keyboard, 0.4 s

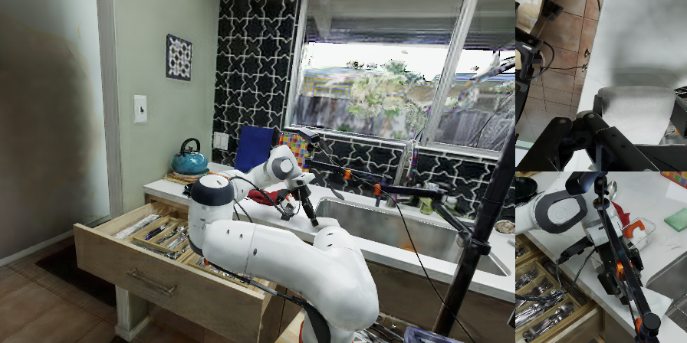R 292 464 937, 55 81 -21, 18 13 97, 64. Camera 747, 3 28 96, 99 -11 0

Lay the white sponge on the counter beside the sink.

> a1 f8 s5 i7 e6 j1 x40
